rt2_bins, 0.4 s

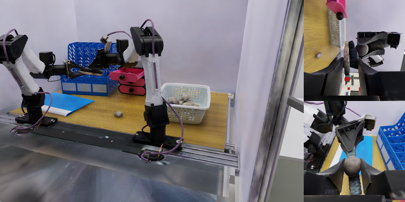R 259 134 239, -10 100 -2, 99 10 -5, 34. L 250 188 208, 59 -81 -3, 2 -2 100, 32. Camera -763 -522 493, 89 28 -36, 31 -95 0

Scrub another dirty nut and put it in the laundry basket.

0 125 141 130 130 126 134 255 128 128 128 128 128 128 255
